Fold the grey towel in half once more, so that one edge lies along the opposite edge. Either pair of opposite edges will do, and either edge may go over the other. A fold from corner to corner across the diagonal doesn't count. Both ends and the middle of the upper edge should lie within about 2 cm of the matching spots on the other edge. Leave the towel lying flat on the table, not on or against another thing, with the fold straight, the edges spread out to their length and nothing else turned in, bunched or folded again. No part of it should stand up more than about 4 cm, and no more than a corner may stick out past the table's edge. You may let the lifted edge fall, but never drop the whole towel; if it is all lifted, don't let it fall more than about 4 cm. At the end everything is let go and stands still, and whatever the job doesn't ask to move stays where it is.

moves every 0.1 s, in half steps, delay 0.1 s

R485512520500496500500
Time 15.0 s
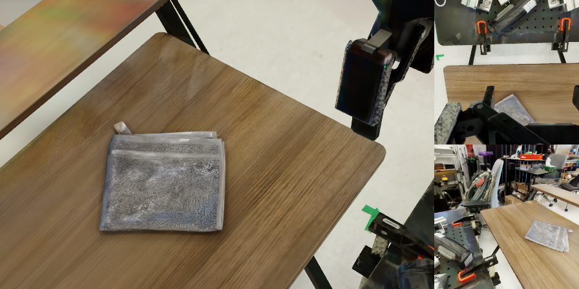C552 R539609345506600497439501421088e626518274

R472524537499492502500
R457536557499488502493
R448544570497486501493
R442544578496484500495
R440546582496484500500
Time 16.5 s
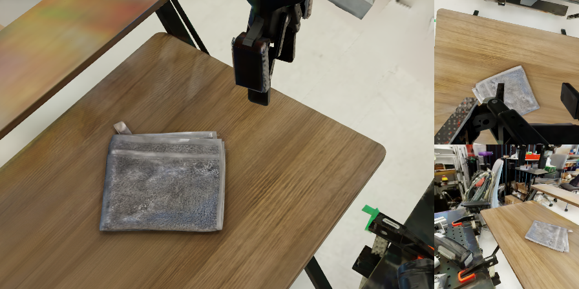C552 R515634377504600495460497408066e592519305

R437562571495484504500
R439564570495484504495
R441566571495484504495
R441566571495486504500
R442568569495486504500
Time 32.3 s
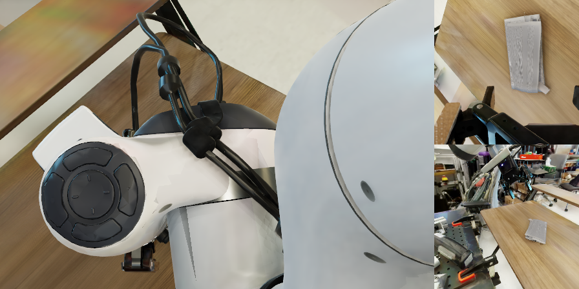C552 R483666361501584555500555416088e555535278

done
